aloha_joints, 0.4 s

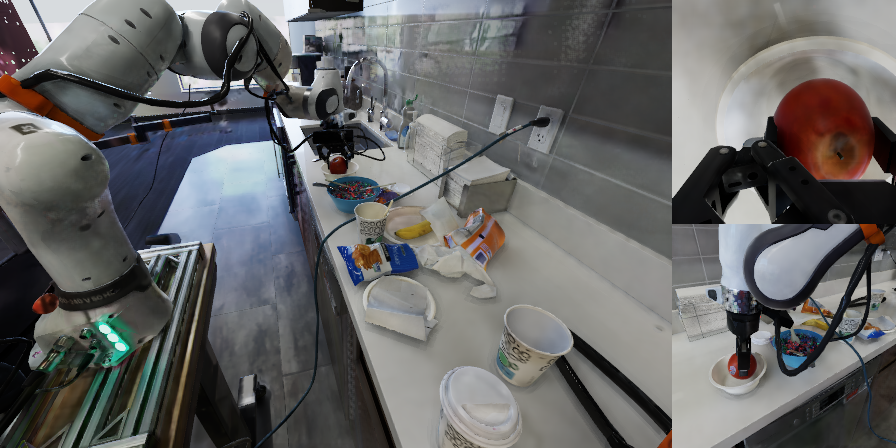R joints 45 56 2 -71 -3 136 -22, 545 575 63, 11 11 -99, -93 35 -6, 66. Camera 315 -445 496, 17 81 -55, 97 -23 -3
[0.786, 0.974, 0.034, -1.241, -0.050, 2.377, -0.386, 0.75]

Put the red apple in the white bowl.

[0.790, 1.028, 0.030, -1.197, -0.053, 2.402, -0.382, 0.30]
